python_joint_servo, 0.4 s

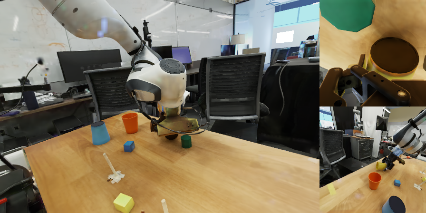R joints -9 42 4 -102 55 148 -110, 698 8 19, 29 45 -84, -84 54 0, 88. Camera 289 -464 331, 60 75 -29, 76 -64 -10
arm.servo_j([-0.150, 0.731, 0.076, -1.778, 0.954, 2.581, -1.913])
arm.gripper.move(0.088)

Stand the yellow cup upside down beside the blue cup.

arm.servo_j([-0.148, 0.701, 0.077, -1.816, 0.960, 2.586, -1.922])
